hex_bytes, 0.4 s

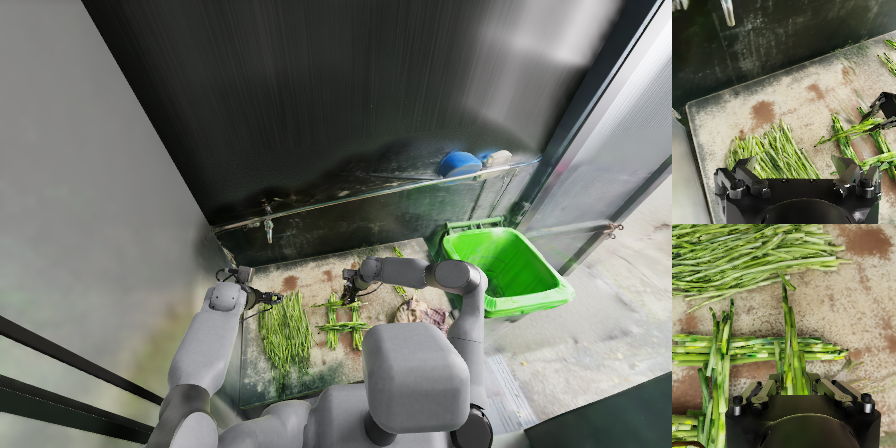R -15 1149 585, -42 91 -2, -3 0 100, 26. L -264 878 484, 15 84 52, 97 -3 -23, 88. Camera 1210, -3 73 69, 100 4 0

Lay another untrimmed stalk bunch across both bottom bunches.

7E88078427F480E804C72800800800800800800000
